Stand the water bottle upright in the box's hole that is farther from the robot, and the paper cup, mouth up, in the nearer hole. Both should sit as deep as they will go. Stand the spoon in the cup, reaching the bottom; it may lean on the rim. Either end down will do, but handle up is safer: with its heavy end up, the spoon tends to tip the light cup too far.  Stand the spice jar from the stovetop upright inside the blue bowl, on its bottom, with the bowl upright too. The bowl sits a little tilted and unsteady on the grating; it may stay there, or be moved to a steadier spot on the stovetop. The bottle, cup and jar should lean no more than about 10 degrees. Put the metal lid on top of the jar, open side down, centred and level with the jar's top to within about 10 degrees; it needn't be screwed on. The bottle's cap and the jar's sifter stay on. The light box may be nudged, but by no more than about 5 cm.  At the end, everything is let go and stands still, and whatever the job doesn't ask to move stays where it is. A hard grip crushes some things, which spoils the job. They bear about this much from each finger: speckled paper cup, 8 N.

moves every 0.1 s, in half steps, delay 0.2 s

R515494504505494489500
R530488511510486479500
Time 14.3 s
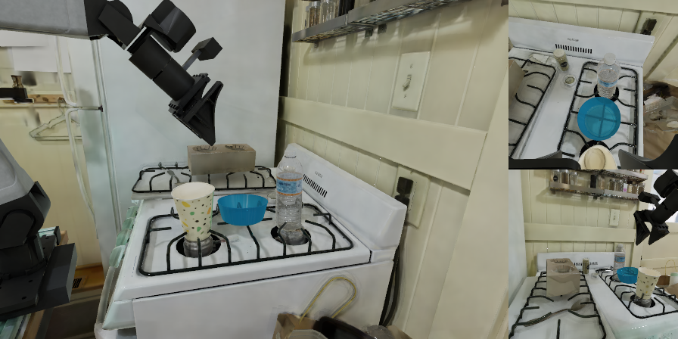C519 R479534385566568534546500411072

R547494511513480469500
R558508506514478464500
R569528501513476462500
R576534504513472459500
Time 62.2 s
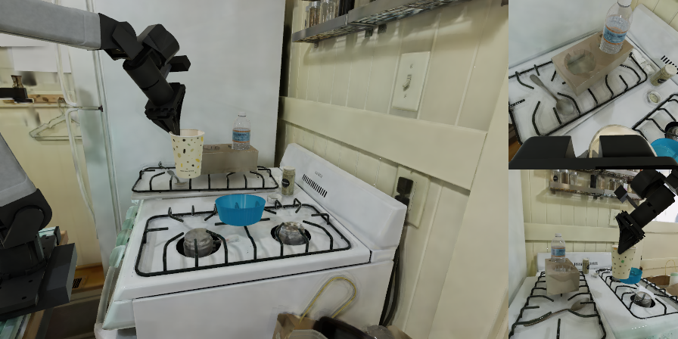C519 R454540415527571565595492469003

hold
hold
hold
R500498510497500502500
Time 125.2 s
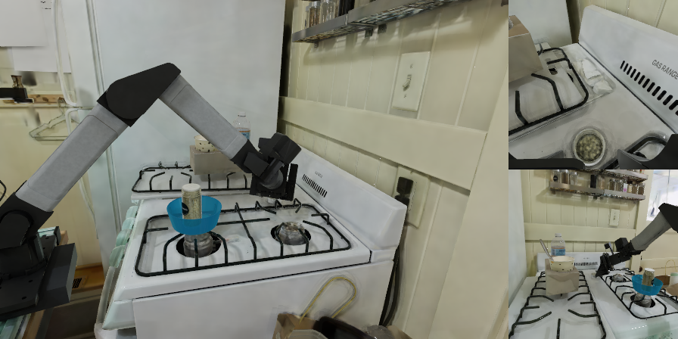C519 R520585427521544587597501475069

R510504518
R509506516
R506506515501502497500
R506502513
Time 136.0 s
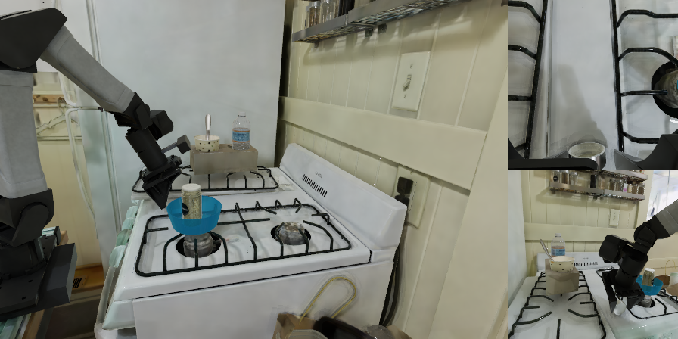C519 R443586412548587511524499403060

R521462517527508440500
R521460517528508439500
R519460516528508442500
R516460516528506442500
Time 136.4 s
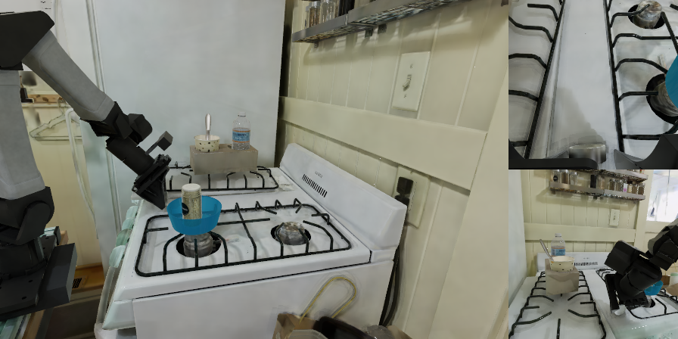C519 R443586413569571516525499403060

R513464515524506447500
R509468513521504454500
R509472513515504465500
R507480507509502474500
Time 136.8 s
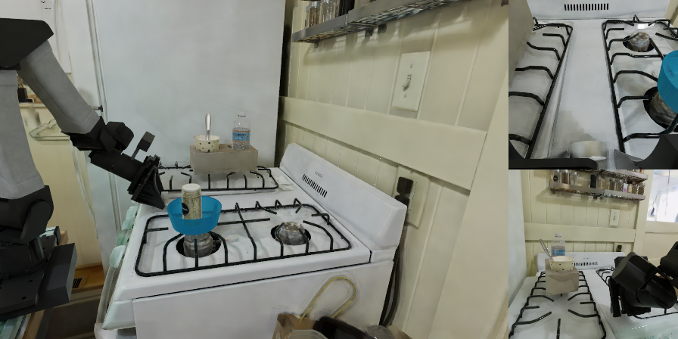C519 R444585413585548522525501403060

R504486502503500483500
R498494497499498488500
R495500493496498491500
R497500495497498492500
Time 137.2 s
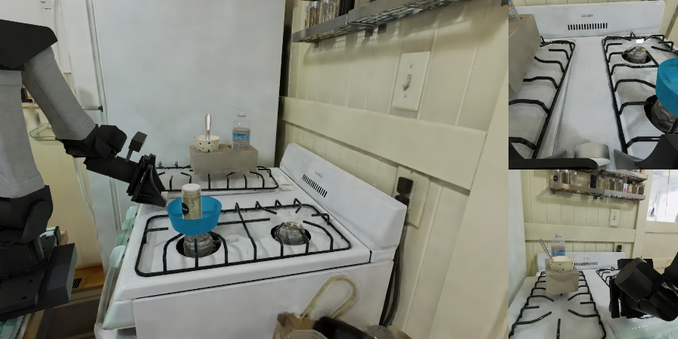C519 R444584414588541523524502403060

R498498497497498492500
R499494498498498494500
R499492498
R499494498
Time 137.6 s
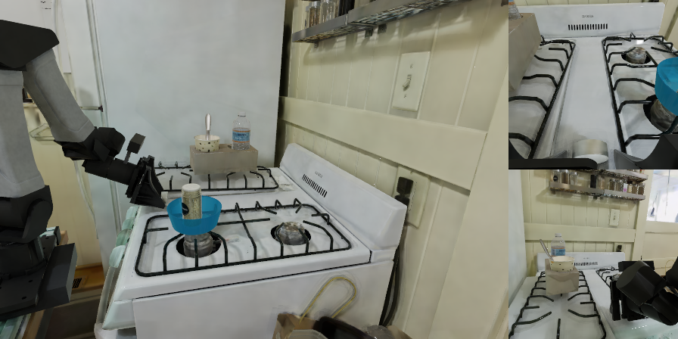C519 R444585413589540523525501403060

R498494497
R499494498
R500494500
R500494500
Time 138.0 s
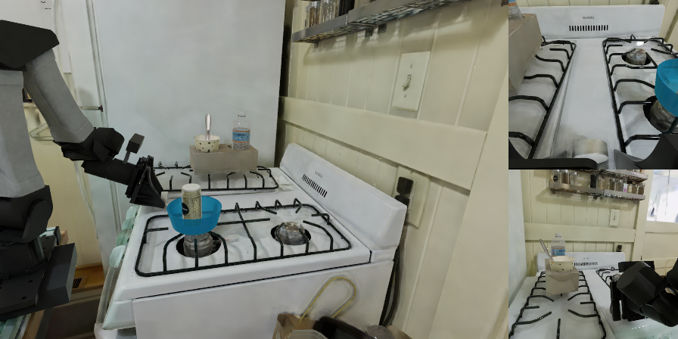C519 R444585413589539524526500403060

hold
hold
hold
hold
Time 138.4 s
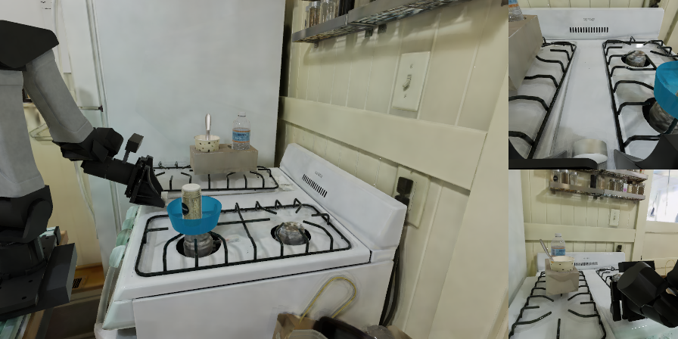C519 R444585413589538524526499403060

R500498500501500502460
R500498500501500502460
R500498500500500500460
R500502500500500500461
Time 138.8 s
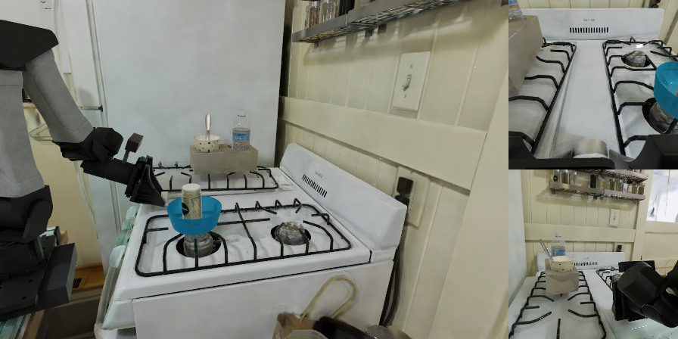C519 R444584413589538524526500403044

R500502500500500500461
R500502500500500500461
R498500490498506508490
R496496481497512517490
